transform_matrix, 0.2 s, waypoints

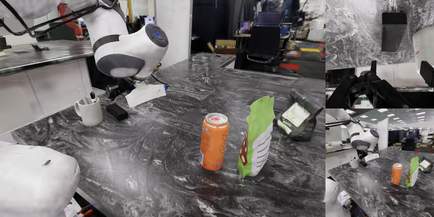R 395 207 115, 12 70 -70, -99 17 0, 69. Camera 15 -350 397, 66 59 -47, 65 -76 -3
matrix: -0.116 -0.986 0.120 0.395 -0.695 0.167 0.699 0.207 -0.709 -0.002 -0.705 0.115; gripper: 0.069

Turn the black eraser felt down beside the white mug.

done
